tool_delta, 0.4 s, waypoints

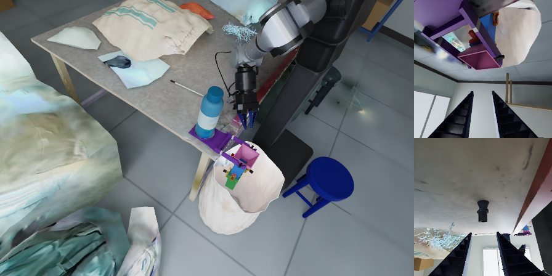R 668 784 1444, -53 71 -46, 66 0 -75, 42. L 306 743 602, 19 74 -64, 88 16 45, 32. Camera 868, 14 81 57, 99 -17 0

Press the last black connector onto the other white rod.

R500500500500500500501 L607523475502534480499
